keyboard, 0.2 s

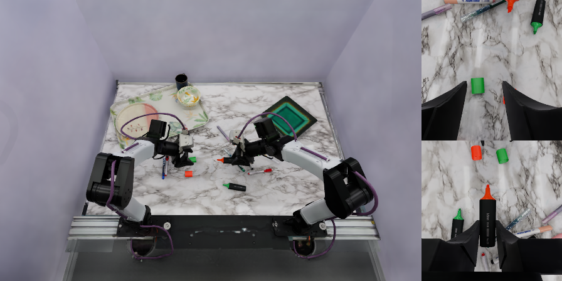R 103 862 407, -83 56 2, 5 4 100, 26. L -74 894 434, 87 49 9, 12 -4 -99, 56. Camera 966, 1 87 50, 100 -1 0

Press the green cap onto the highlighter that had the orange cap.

R> x26 L> d1 w4
